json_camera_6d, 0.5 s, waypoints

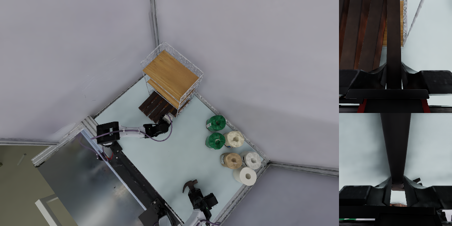R 162 536 1010, -1 24 97, -92 38 -10, 33. L -11 55 1104, 53 -50 69, 77 62 -14, 34. Camera 1124, 0 -24 -97
{"right": {"position": [0.162, 0.536, 1.010], "rotation": [0.392, 0.893, -0.221, -0.920, 0.377, -0.105], "gripper": 0.033}, "left": {"position": [-0.011, 0.055, 1.104], "rotation": [0.358, -0.604, -0.712, 0.771, 0.621, -0.139], "gripper": 0.034}}

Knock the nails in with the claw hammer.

{"right": {"position": [0.137, 0.508, 0.960], "rotation": [0.508, 0.830, -0.231, -0.861, 0.490, -0.133], "gripper": 0.000}, "left": {"position": [-0.051, 0.077, 1.068], "rotation": [0.360, -0.603, -0.712, 0.773, 0.620, -0.134], "gripper": 0.000}}
